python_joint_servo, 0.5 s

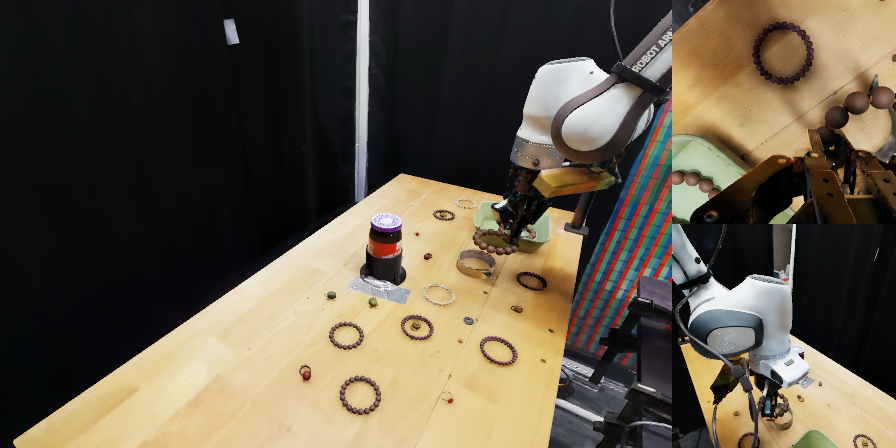R joints -10 7 2 -145 1 155 25, 460 -67 90, 3 -1 -100, 57 82 1, 15. Camera 357 658 484, 55 -67 -50, -78 -63 -1
arm.servo_j([-0.175, 0.130, 0.035, -2.537, 0.022, 2.710, 0.428])
arm.gripper.move(0.015)

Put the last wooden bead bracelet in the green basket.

arm.servo_j([-0.271, 0.206, -0.017, -2.400, 0.044, 2.621, 0.254])
arm.gripper.move(0.000)
